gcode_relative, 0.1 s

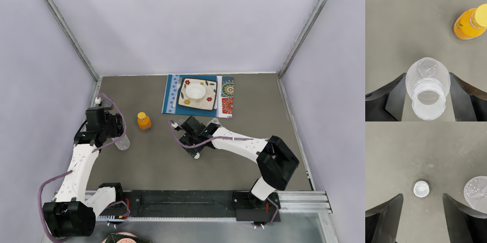R 225 -41 75, 28 32 -91, 76 -65 1, 60. L 283 320 166, 69 5 -72, 6 -100 -1, 60. Camera -141 -25 964, 50 4 -87, 1 -100 -4

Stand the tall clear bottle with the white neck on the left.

T1 G91 G1 X0.0 Y0.0 Z0.0 A0.1 B0.1 C0.1 S60.9
T2 G91 G1 X0.4 Y-0.4 Z-3.6 A0.0 B-0.1 C-0.2 S54.6
